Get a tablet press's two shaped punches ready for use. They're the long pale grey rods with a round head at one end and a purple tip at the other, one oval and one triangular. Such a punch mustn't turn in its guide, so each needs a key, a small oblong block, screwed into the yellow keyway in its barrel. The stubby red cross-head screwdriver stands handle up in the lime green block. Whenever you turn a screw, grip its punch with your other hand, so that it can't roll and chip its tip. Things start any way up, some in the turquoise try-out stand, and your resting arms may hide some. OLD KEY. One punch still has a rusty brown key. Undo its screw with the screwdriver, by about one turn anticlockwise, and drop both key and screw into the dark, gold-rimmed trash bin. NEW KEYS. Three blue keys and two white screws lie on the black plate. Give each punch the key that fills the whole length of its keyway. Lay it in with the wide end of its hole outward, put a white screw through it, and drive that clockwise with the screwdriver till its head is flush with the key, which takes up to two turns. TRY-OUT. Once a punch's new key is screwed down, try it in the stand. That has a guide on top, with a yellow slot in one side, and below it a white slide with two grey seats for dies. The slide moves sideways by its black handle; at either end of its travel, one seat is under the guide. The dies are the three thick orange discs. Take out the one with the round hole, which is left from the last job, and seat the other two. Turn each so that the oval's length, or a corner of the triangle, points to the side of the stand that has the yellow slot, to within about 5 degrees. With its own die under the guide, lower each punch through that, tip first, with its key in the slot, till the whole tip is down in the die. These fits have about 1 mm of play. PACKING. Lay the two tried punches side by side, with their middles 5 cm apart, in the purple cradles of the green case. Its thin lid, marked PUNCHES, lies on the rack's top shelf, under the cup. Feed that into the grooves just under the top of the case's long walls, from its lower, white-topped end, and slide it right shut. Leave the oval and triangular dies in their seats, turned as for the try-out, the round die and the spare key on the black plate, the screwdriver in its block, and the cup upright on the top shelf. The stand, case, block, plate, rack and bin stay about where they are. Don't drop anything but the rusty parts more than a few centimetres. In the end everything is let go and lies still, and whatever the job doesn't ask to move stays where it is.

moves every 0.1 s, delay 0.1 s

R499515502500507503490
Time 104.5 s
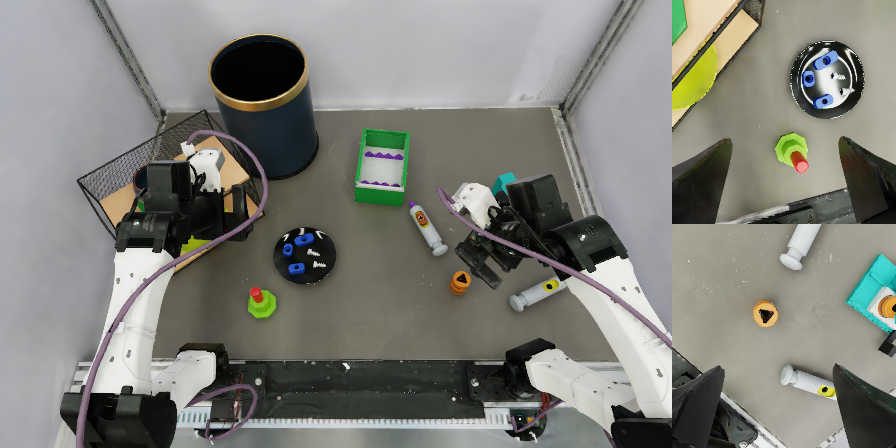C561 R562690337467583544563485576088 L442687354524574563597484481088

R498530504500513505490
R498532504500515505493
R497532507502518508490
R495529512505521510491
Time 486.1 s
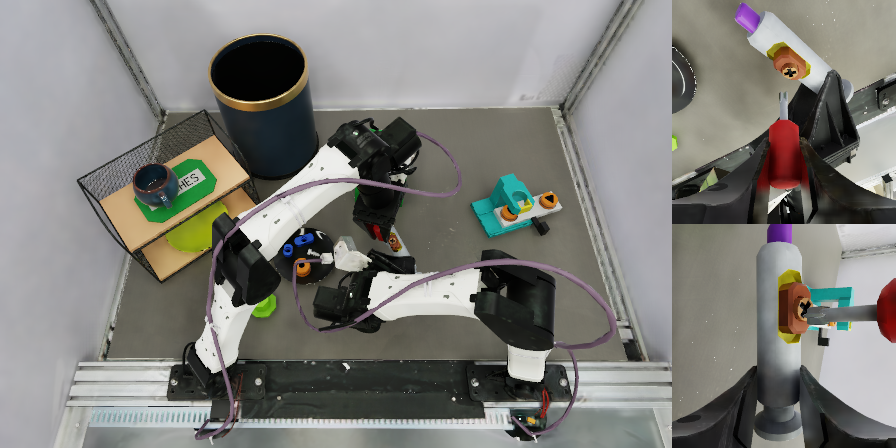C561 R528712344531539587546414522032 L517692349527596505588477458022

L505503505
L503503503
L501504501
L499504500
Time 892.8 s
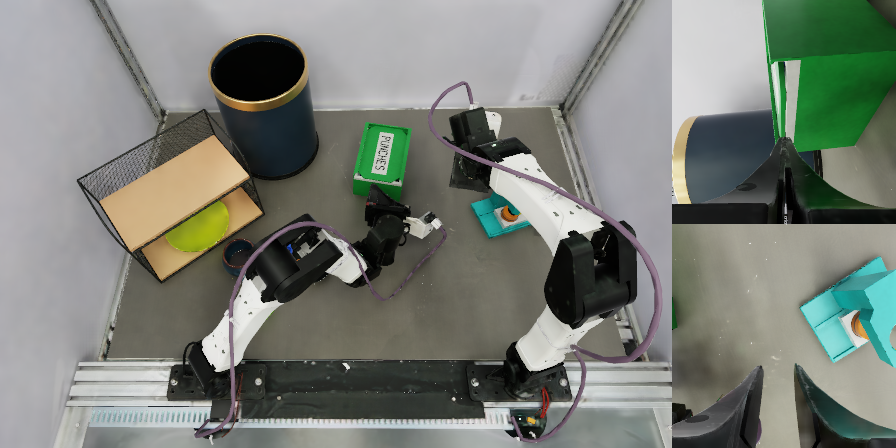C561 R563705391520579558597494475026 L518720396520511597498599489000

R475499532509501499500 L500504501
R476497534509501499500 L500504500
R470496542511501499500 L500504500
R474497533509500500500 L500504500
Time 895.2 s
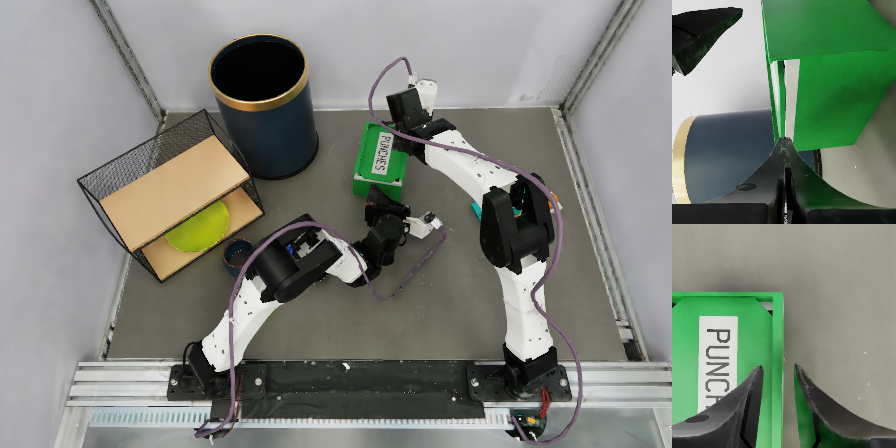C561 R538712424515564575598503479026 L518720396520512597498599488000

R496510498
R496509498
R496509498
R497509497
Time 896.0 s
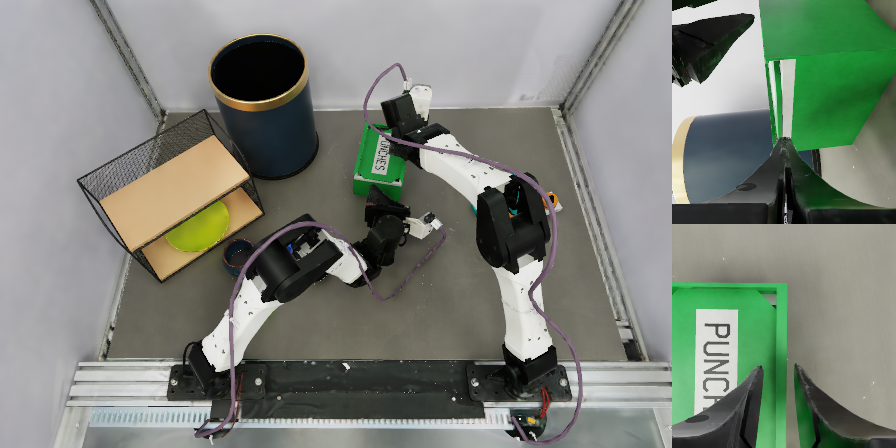C561 R537715423516564575598500479026 L518721396520512597498599488000

R501498501
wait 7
R502501499 L501498500
R502504499 L501497500
R503506499 L501497500
R503507499 L500498500
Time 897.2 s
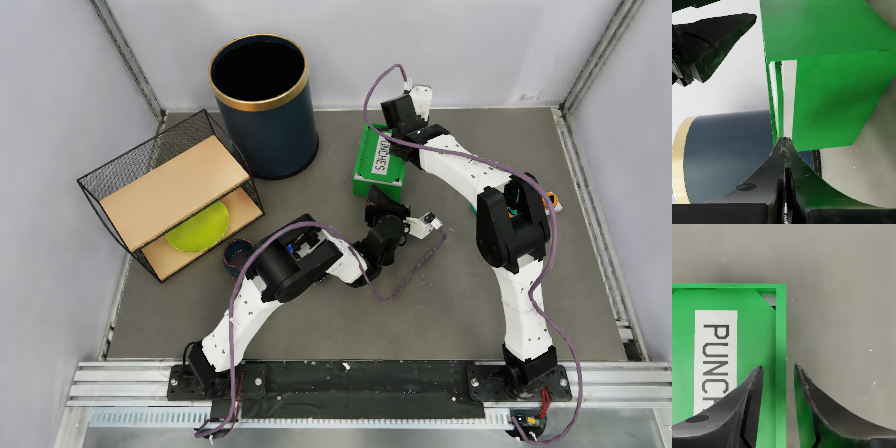C561 R537716423517564575598500478026 L518721396520512597498599488000

R502506500
R501503501
R502501502
R502500501
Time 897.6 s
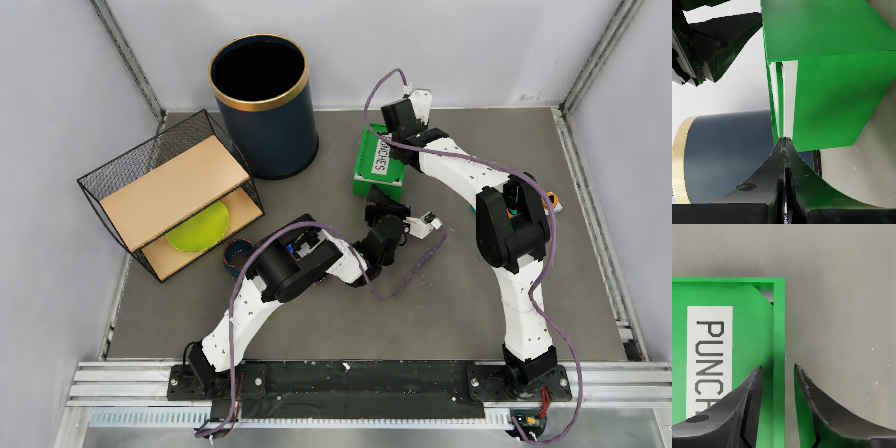C561 R537717423517564575598500478026 L518721396520512597498599488000

hold
R502500500
R502501500 L500498500
L500498500
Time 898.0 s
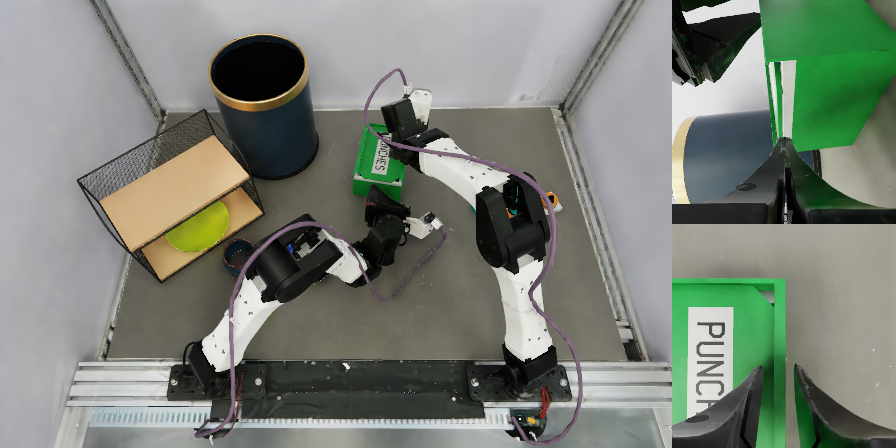C561 R537717423516563576598501478026 L518721396520512597498599488000

L500498500
L500498500
L500498500
L500498500
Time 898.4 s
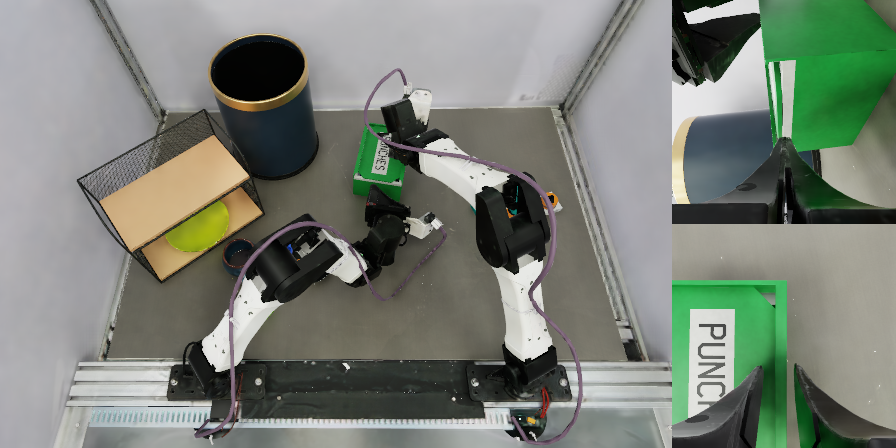C561 R537717423516563576598501478026 L518721396520512597498599488000

L500498500
L500498500
L500498500
R500500498499500500474 L500498500
R500500498499500500474 L500498500
R501500498499500499483 L500498500
R500501499499500500492 L500498500
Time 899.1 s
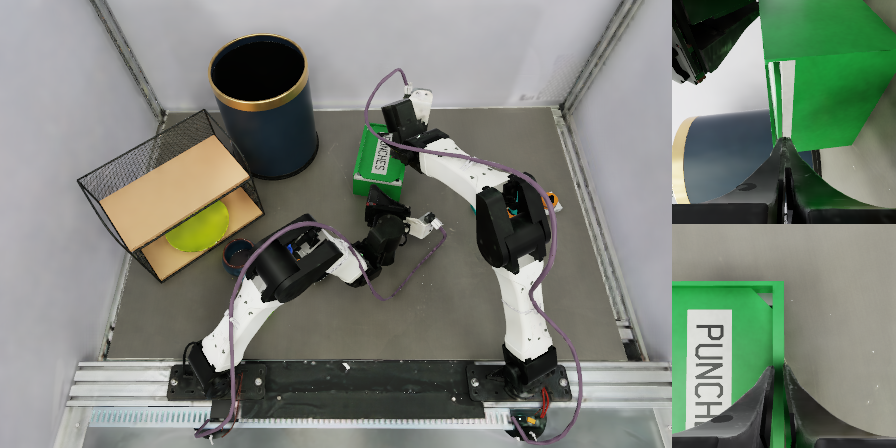C561 R537717423517563576598501478009 L518721396520512597498599488000

R500501499499500500492 L500498500
R500500499499500500492
L500498500
hold
L500498500
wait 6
R500500497
R499500495
R499500492
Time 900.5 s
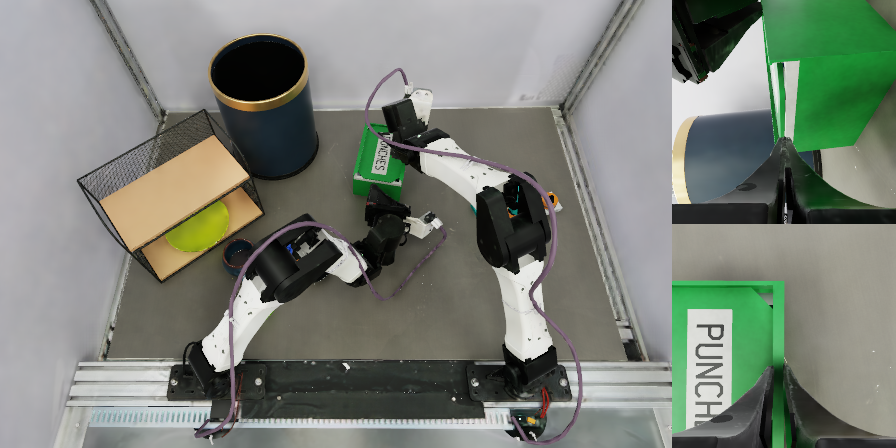C561 R537717423516563576598501478009 L518720396520512597498599488000

R498500490
R498500487
R497500485
R496500487
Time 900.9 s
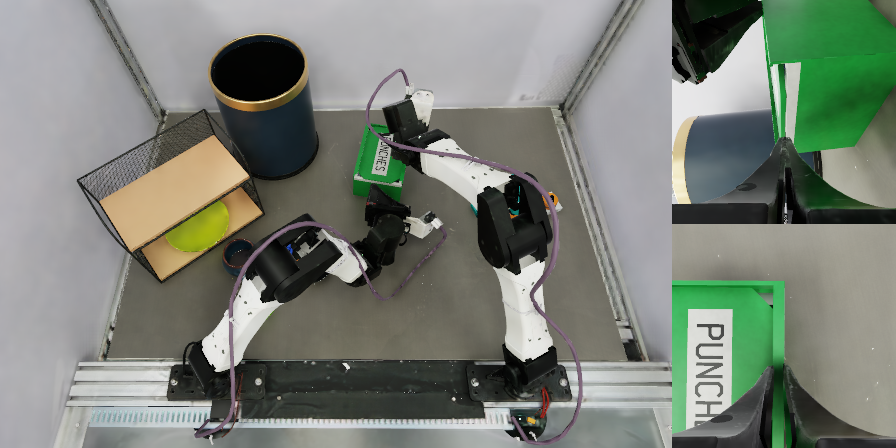C561 R538717422516564575597502477009 L518720396520512597498599488000

R495500489
R495500492
R495500492
R494500492
R495500492
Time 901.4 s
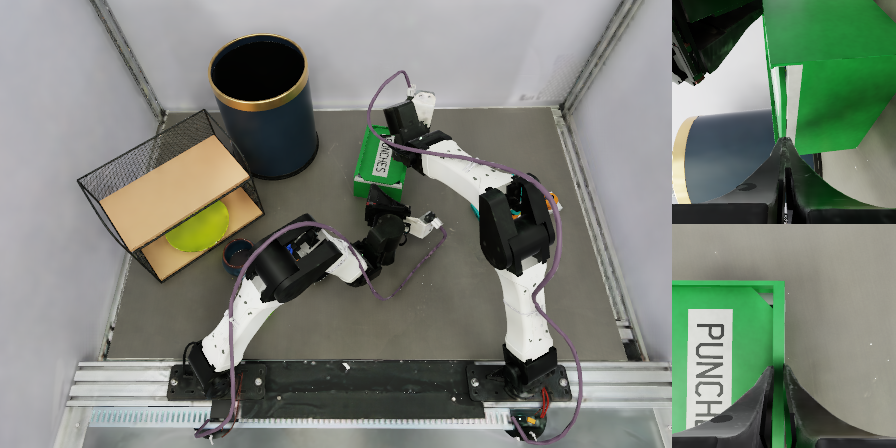C561 R538717421517564575597502476009 L518720396520512597498599488000

R494500493
R494500495
R494500497
R495501498
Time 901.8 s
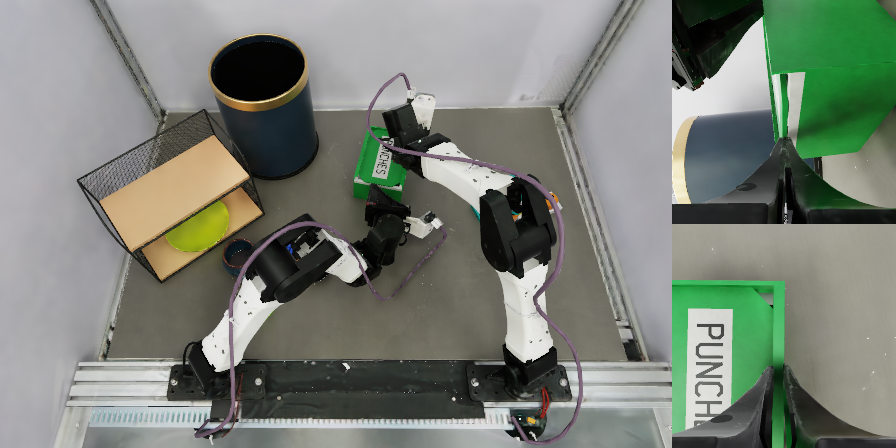C561 R538717419518563575597501475009 L518720396520512597498599488000

R495501499
R495501499
R496501500
R496501500
R497500500
R497500500
R497500500
R497500500
R497500500
R497500500
R498500500
R498500500
R498500500
R498500500
R498500500
R498500500
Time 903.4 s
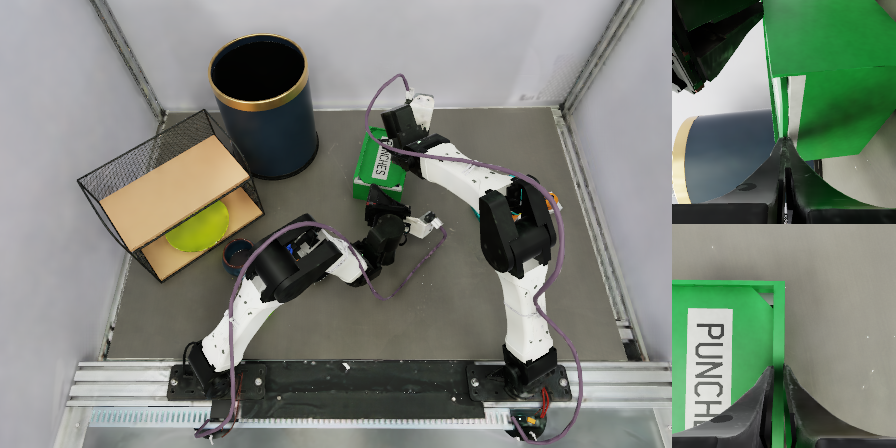C561 R538717419518563575597500476009 L518720396520512597498599488000

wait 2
L500500501
L500500502
L501500503
L501500502
L502500501
L502500501
L502500501
L502500501
L502500501
L502500501
L502500501
L502500501
L502500501
L502500501
L502500501
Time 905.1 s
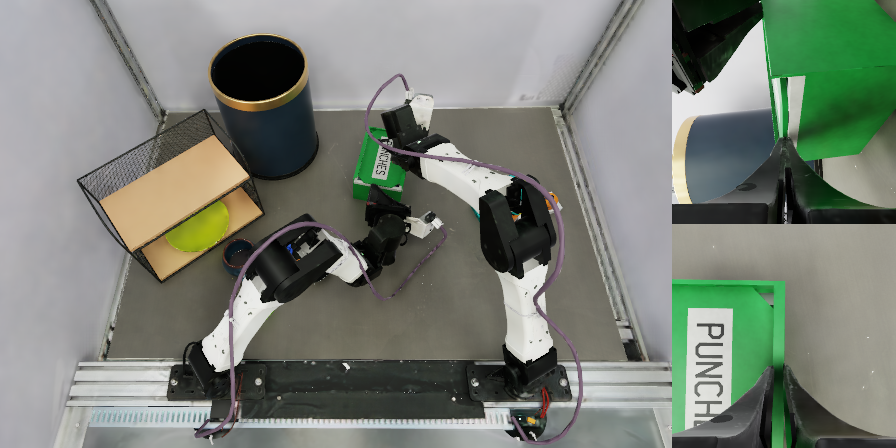C561 R537717419518563575597500477009 L518720396520512597497599488000

L502500501
R499500500500500501522 L502500500
R499499500500500501522
R499499500500500501520 L501500499
R509499504501504500500 L501500498
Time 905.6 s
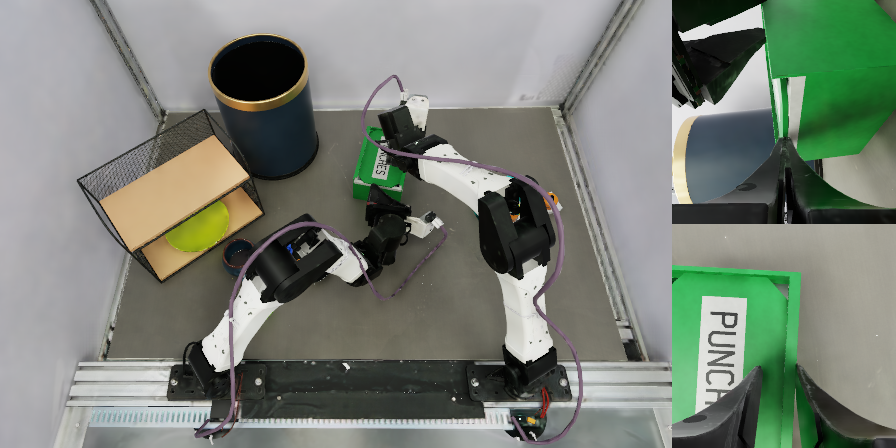C561 R534717418514564575598500482030 L518720396519512597497599488000

R511499505501505501500 L501500498
R510498505501505501500
R510499505501505501500
R510498505501505501500
R509499505501504500500
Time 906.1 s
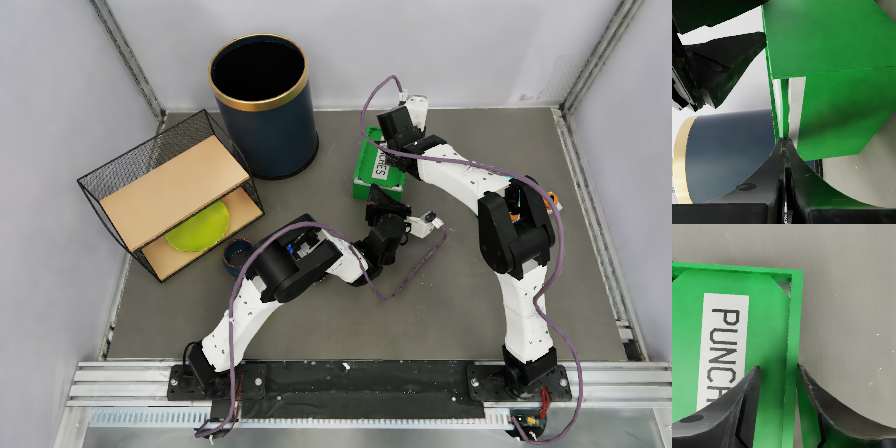C561 R534717418514565575598501481030 L518720396519512597497599488000

R509498505501504500500
R508498504501503499500
R506498504
R504498503
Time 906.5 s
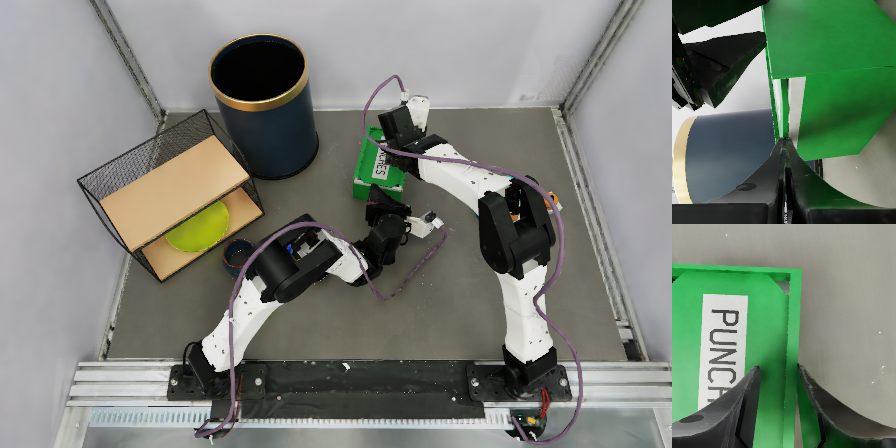C561 R534717418514565575598502480030 L518720396519512597497599488000

R504498503
R504498504
R503499504
R502499504
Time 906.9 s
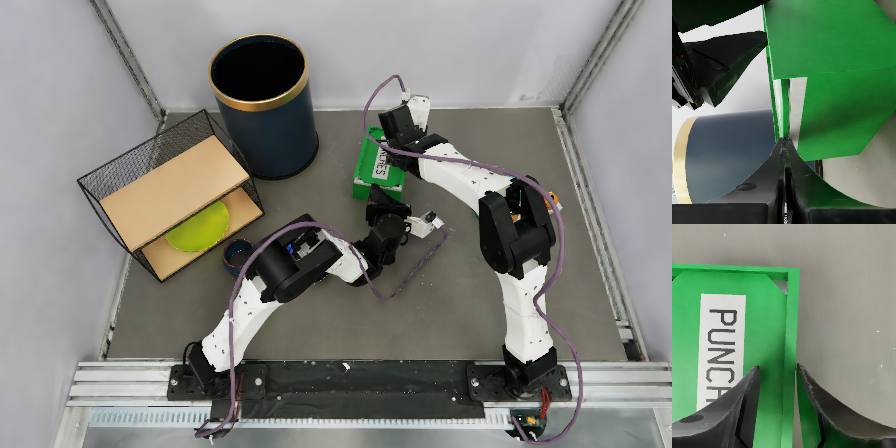C561 R535717418515565574598502479030 L519720396520512597498599488000

R501499503 L498502499
R500500502 L498502499
L498502499
L498502499
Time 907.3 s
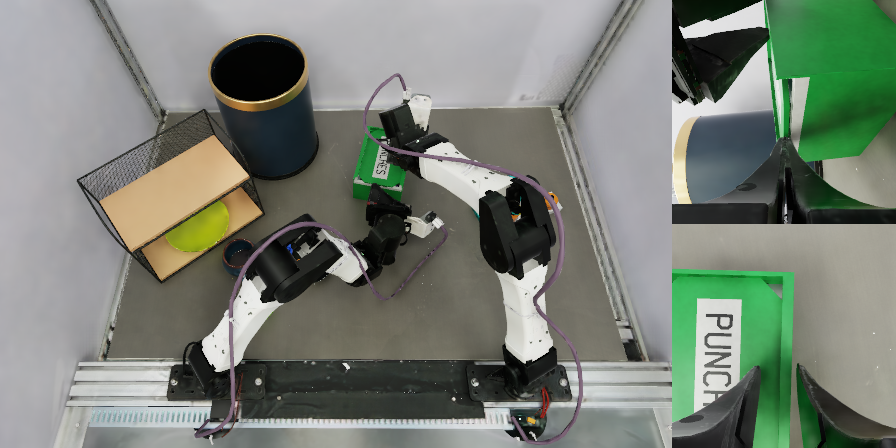C561 R536717418516565575598501478030 L519720396521511597499599489000

L497502499
R499499502 L497503500
R499499502 L497503500
R499499502 L497503500
